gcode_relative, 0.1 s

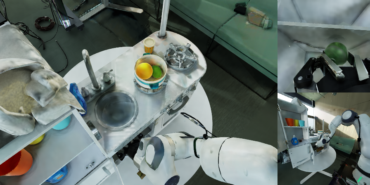R 689 160 232, 83 4 -56, -7 100 -3, 62. Camera 442 263 1177, 35 -29 -89, -64 -77 0

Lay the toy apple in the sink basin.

G91 G1 X0.1 Y-0.3 Z0.1 A0.0 B0.0 C0.0 S22.3
